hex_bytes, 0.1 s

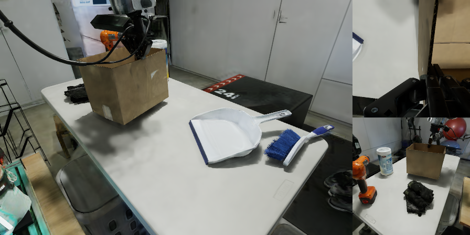R -130 215 708, 10 98 15, -80 -1 60, 5. Camera 438, -2 54 84, 100 3 0

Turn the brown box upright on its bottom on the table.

8097E9827800800800FF5
